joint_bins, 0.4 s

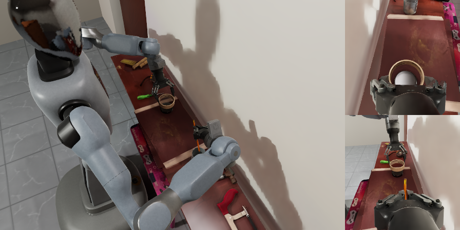R joints -22 29 -12 92 34 -12 -70, 441 -159 204, 2 80 -60, 100 -4 -2, 6. L joints 28 -37 14 -102 -6 36 66, 420 132 82, 6 -50 -87, -99 -11 0, 87. Camera 82 -748 1201, 23 55 -80, 92 -40 0

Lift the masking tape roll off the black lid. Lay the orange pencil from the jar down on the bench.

131 128 126 128 122 132 123 0 125 121 131 130 131 133 127 114
